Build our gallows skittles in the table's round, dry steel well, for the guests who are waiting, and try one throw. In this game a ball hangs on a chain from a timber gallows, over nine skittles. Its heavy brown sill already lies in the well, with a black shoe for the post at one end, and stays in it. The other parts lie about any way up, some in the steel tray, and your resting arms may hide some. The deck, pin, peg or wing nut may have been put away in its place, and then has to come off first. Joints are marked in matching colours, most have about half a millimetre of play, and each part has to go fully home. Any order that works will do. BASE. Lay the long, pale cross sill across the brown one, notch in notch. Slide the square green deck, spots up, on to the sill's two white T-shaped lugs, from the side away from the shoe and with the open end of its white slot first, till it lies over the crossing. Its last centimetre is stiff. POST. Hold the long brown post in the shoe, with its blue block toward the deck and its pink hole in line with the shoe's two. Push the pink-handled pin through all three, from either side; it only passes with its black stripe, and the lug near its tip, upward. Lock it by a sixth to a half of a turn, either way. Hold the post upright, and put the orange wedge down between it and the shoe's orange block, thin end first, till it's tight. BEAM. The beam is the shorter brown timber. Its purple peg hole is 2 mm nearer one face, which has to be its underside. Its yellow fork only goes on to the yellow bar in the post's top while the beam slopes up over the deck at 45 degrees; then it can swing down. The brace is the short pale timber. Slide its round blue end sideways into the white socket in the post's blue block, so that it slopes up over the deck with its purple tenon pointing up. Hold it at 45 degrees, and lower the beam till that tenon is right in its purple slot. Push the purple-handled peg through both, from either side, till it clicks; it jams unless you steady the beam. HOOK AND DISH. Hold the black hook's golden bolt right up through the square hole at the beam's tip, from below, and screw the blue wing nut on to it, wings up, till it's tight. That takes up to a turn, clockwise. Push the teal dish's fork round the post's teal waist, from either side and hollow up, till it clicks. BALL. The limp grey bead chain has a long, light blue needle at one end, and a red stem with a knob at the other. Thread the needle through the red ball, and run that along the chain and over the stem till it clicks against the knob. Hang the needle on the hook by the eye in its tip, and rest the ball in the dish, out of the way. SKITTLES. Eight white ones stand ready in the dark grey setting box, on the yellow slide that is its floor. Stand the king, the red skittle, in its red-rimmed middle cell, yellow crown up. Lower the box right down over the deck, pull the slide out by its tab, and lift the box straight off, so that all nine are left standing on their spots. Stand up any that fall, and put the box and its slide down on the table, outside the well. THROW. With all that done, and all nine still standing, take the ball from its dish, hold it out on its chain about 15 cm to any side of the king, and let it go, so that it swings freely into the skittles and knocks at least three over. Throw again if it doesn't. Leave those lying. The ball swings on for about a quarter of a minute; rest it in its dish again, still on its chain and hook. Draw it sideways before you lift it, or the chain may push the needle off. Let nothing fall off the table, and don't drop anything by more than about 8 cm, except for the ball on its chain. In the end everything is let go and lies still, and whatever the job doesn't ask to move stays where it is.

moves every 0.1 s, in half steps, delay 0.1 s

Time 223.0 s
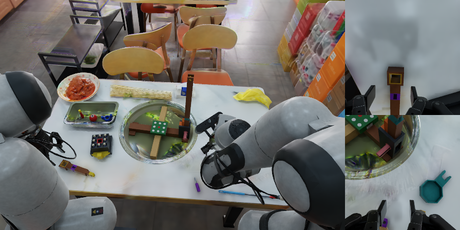C551 R541714378493590543585483550041e562572283 L375723365524597492533500594062e417576306

R480502500496508504500
R480504500496506504500
R480504502496504504500
R482502505
R485500507
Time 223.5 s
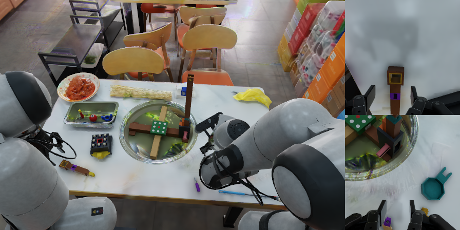C551 R541714377493591542587484547041e561572281 L376723365524597492533500594062e417576306

R485498509
R487498507
R490500505
R494502502
R500504502
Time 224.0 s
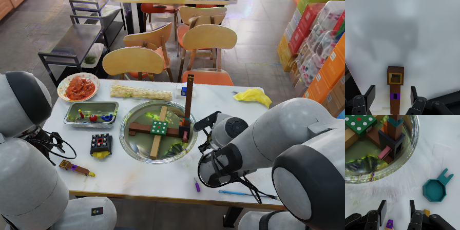C551 R539713378493591542587485548041e561572281 L376723365524597492533500594062e417576306

R502506500
R502506500
R502504500
R502504500
R502506500
R498506500
R498504500
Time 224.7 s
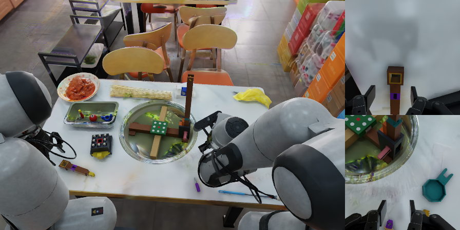C551 R539714378493591541587485547041e562572282 L376723365524597492533500594062e417576306

hold
hold
R500498504
R498498504
hold
hold
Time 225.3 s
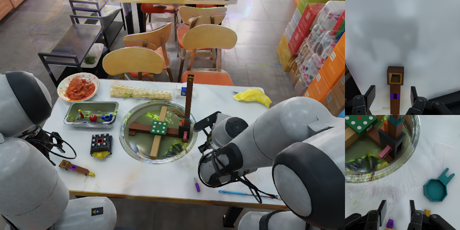C551 R539714378493591541587486548041e562572282 L376723365524597492533500594062e417576306

R504498496498516506500
R509498491495530510500
R513498485491544513500
R514496479489550515500
R514494477489554515500
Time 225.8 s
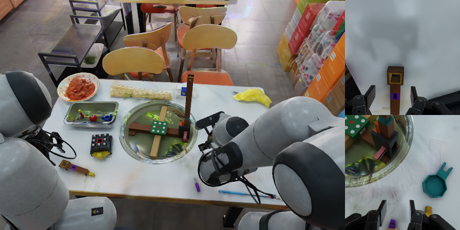C551 R540715377494592539595494531041e562572282 L376723365524597492533500594062e417576306

R514488477491556515500
R516484475491556513500
R516480473491556513500
R516478473491556513500
R516478473493556513500
